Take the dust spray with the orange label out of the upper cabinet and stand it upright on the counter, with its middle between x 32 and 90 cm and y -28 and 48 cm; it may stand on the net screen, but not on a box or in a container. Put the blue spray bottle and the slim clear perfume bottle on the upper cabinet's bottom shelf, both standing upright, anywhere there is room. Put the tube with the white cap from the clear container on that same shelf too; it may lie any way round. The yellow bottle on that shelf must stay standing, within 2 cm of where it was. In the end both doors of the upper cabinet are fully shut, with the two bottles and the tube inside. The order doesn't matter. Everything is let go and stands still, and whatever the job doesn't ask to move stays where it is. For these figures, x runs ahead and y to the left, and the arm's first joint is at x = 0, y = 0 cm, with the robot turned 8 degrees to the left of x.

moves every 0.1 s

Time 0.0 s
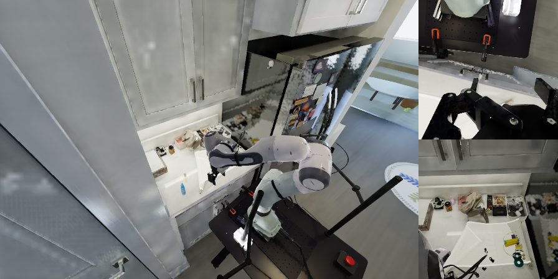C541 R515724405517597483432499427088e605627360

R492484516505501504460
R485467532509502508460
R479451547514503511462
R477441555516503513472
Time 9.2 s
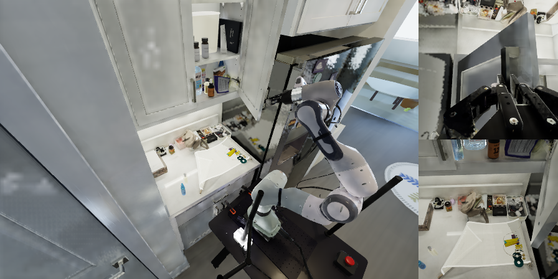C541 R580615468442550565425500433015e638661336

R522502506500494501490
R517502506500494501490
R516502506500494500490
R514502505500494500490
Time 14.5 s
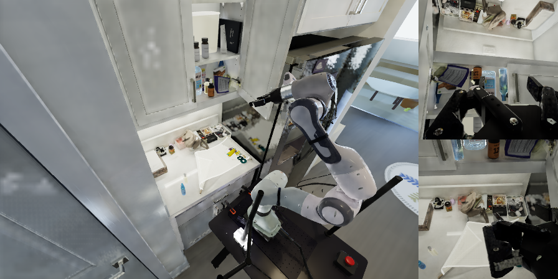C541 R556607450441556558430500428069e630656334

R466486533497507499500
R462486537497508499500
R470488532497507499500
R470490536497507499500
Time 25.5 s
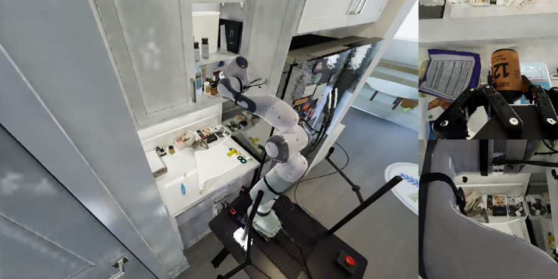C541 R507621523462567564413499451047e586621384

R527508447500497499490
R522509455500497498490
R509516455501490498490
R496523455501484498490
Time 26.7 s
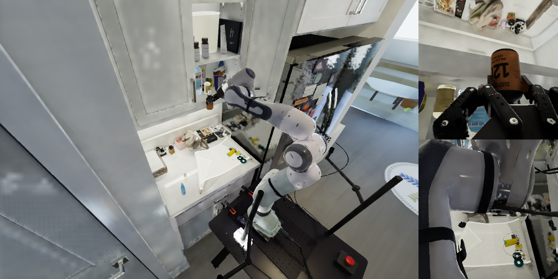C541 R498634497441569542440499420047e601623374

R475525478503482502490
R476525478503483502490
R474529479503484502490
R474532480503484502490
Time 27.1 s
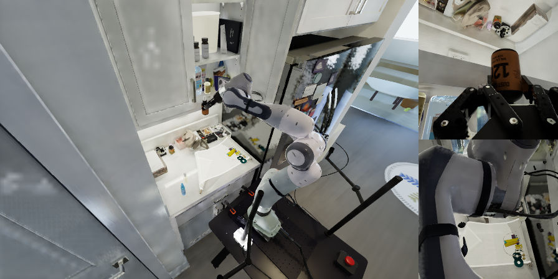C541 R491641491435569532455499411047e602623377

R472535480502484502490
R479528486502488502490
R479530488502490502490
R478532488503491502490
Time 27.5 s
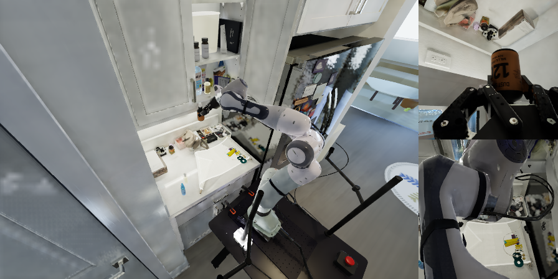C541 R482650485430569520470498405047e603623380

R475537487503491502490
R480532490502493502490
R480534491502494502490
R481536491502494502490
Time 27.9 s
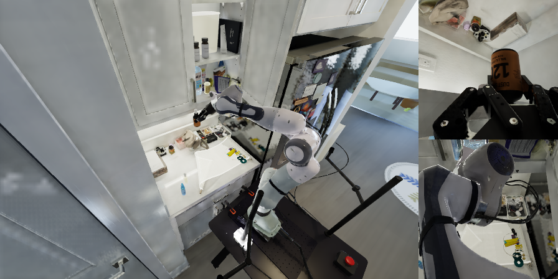C541 R476658482429569515478498403047e601623383

R479540489502494502490
R483534492502495502490
R483536492503496501490
R483538493503497501490
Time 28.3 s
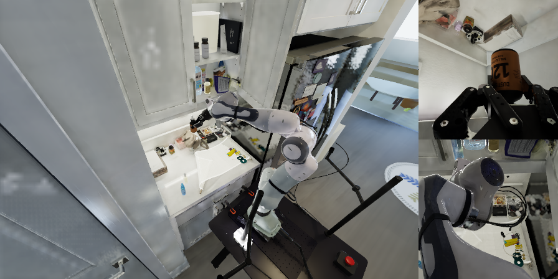C541 R470669478427568510485498401047e598623386

R481542491503497502490
R485536493502498501490
R486538494502498501490
R486540495502498501490
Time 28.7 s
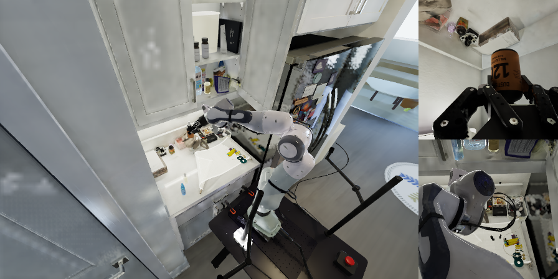C541 R464680475427568507489498401047e594622388

R484544495502497501490
R488538496503498501490
R489540498503498500490
R489542498503498500490
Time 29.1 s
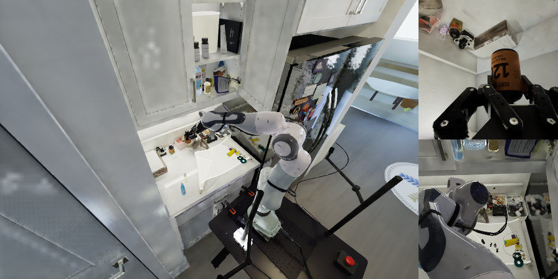C541 R459691473426567503493498400047e588622391

R488546497502497501490
R492539499503498500490
R493542501503498500490
R494544502503497499490
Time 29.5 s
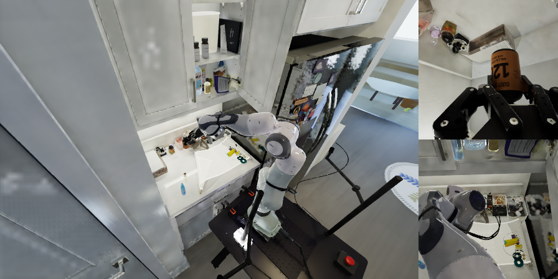C541 R455700472426567500497497400047e582622393

R493548502503496500490
R496541503503497499490
R497543505502496499490
R498543506501495499490
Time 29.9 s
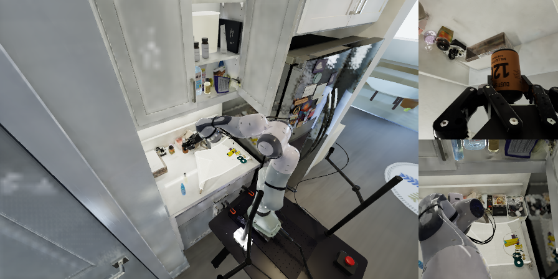C541 R453714471426567498502499400047e573623395

R498547508501493500490
R499540509501495499490
R502542512501494499490
R505544514501493499490
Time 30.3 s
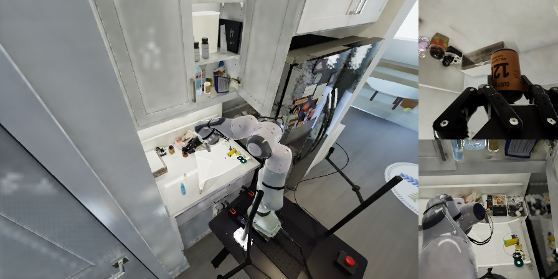C541 R452725472426567493509499400047e563625396

R508548516501492500490
R509541515501494499490
R509543515500494499490
R507544514500494499490
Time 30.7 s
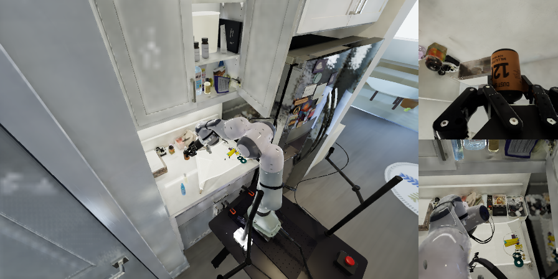C541 R453737475427567488516500401047e554629400

R507548514500493500490
R507540512500495500490
R504540510500496500490
R501536506
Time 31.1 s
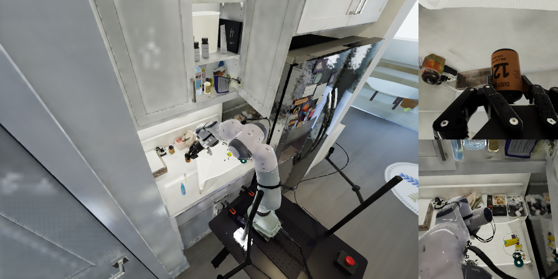C541 R454748478428567484522500403047e546634404

R499533503
R500531502
R501525502499499500490
R503521502
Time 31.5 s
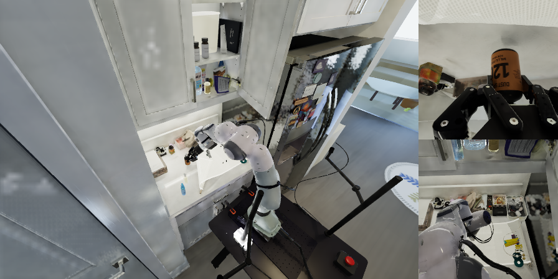C541 R453755478428567482524500403047e540638406

R503517503
R504515503
R504514501
R505514501
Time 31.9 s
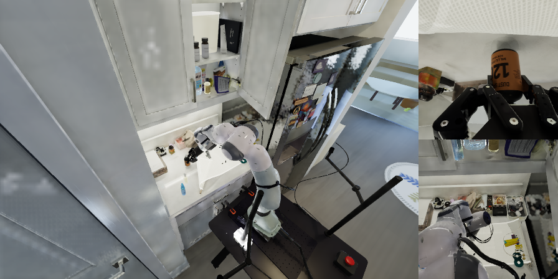C541 R452759479428567482525500403047e538640407

R505514500
R505513500
R506510501
R506508501
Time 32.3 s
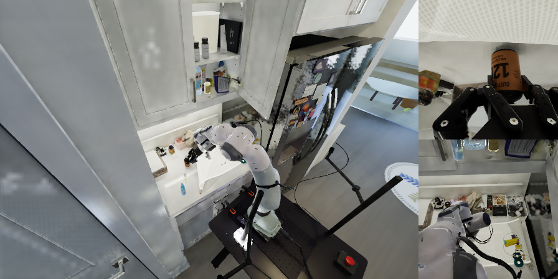C541 R452761479428567482525500403047e537641407

R506505501
R506504500
R506504500
R507504500
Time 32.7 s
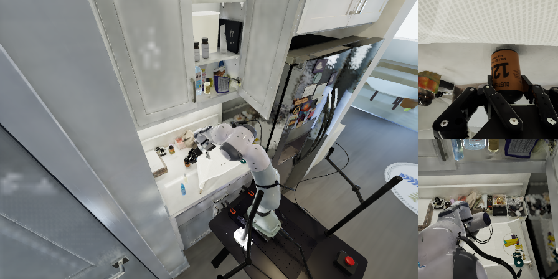C541 R452762479428567482525500403047e537641408

R507504500
R506503499
R504502497
R503502496
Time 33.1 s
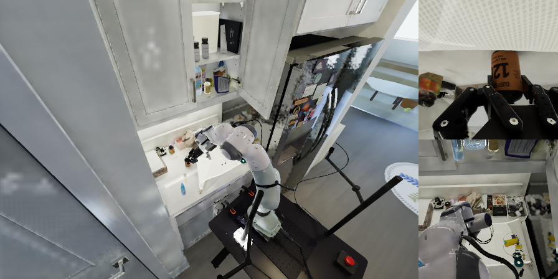C541 R452762480427566482524500403047e537642409

R503502496
R503502496
R503502496500500499517
R503502496500500499517
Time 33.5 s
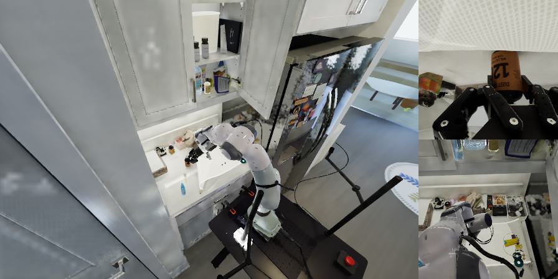C541 R453762479427566482524500403050e537642409

R503502497500500499516
R502500498500500499511
R500497501
R499496502
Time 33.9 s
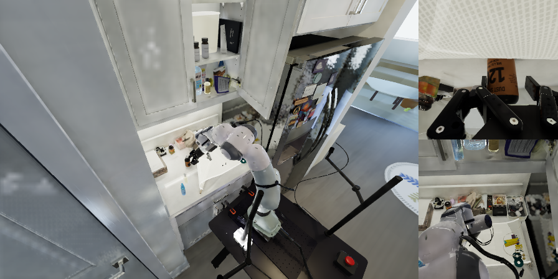C541 R454763478428567481524499403064e537642409

R499496502
R499497502
R499498502
hold
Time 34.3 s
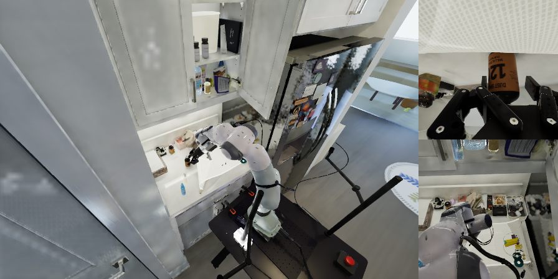C541 R453762479427566482524499403064e538641409

hold
hold
R516486505
R532471510
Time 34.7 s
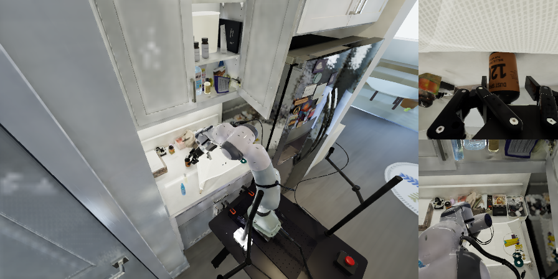C541 R455762479428567482525500403064e539640408

R542467501498501499505
R546468487495502500505
R537477478494501501500
R525487463494499501500
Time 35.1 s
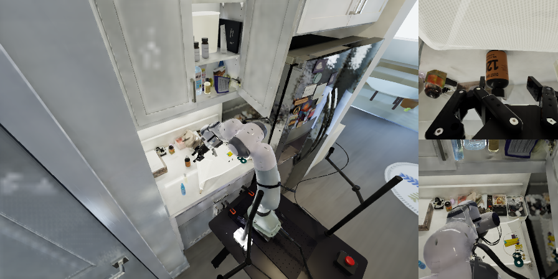C541 R465754479429568482524499403069e547634406

R515494454495496501500
R508498448496494500500
R504496445498492501500
R503491446500491501500
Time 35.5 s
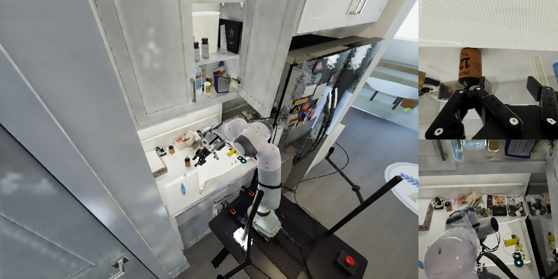C541 R467753465430567475530496405069e554630403

R503487450501490502500
R504487462501492502500
R504487468501493502500
R505489473501494502500
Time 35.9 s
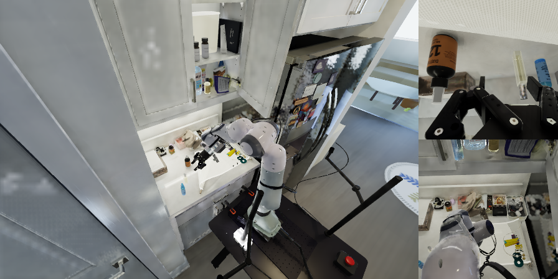C541 R467750454432567470538497408069e559627400

R504491476501495502500
R503493478501495502500
R503494481501496502500
R503495485501497501500
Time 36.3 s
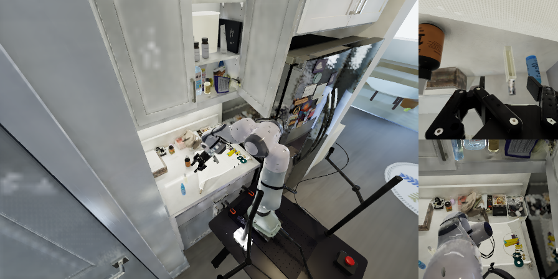C541 R467748448432566467542498409069e563626398

R503496487501497501500
R503496488501497501500
R502496488501497501500
R502496489
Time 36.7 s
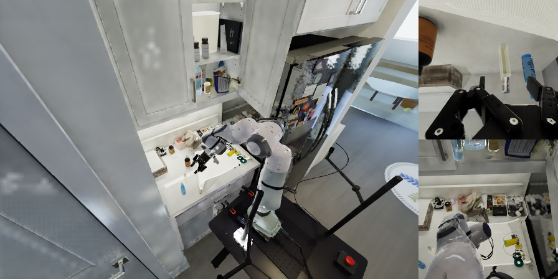C541 R467747445433566466544499410069e565625397

R502497491
R502498494
R503499497
R503500498
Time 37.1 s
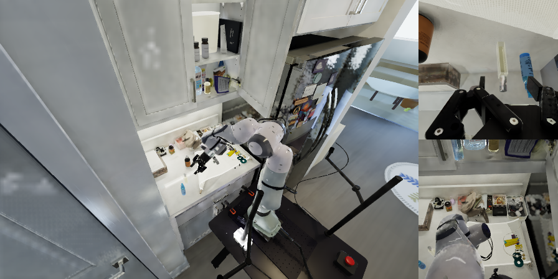C541 R467747444433566466545499411069e566625397

R503500498
R502500499
R502499499
hold
hold
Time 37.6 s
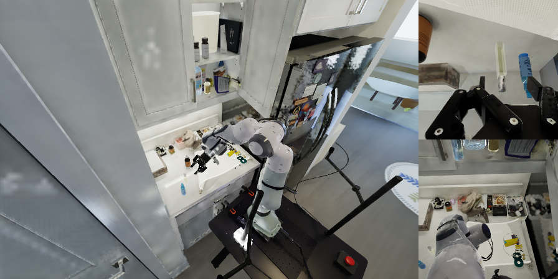C541 R468747443433566466545500411069e567624397

hold
hold
hold
hold
R491511495500499500478
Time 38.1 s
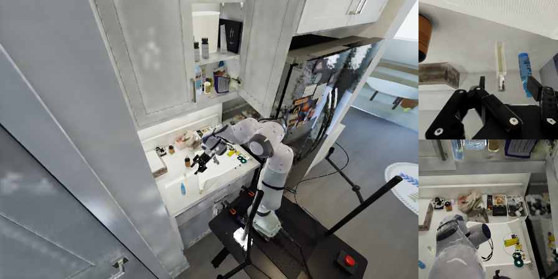C541 R468747443433566466545500411068e566624397

R481521490500498500478
R478525489500498500480
R470533487500498499490
R464538489
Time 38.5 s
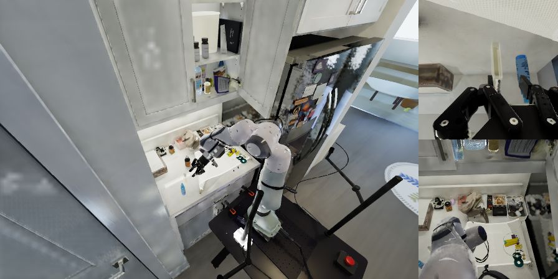C541 R465750439434566464548500412046e563625397

R466533493500499500500
R467532496
R469529497
R475521500
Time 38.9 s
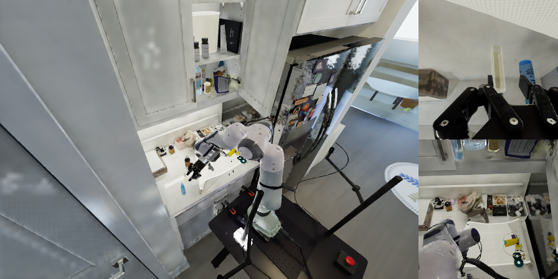C541 R459758435435566463550500413046e554629397

R480515502
R485510504
R487506505
R488505505
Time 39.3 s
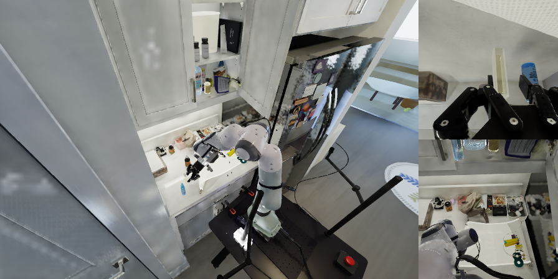C541 R456760434435566463550500413046e550630398

R489505504
R491505503500501500460
R494505501499500500460
R496503500499500500460
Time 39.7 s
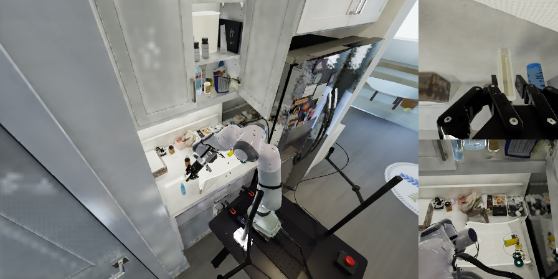C541 R454761435434566464549500413035e548631398

R498501500499500500466
R500498499499500500476
R501498498499500500478
R502498498499500500478
R502498498499500500478
R502498498
R502498498
R502498499
R502498499
R504484500
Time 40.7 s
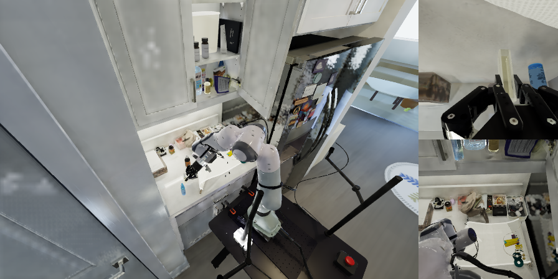C541 R453762436434566463549500413023e548631398

R506469502
R509455503
R510444503
R510454501
